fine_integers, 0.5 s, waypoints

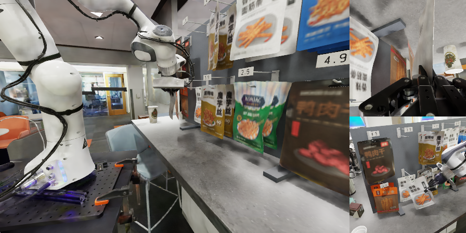R 410 263 267, 16 72 -67, -97 25 3, 7. Camera 316 -531 291, 13 97 -19, 99 -14 -3
40964,26331,26718,-14646,19206,6850,723

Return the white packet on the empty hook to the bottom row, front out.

44481,27364,21004,-12286,16916,7899,702
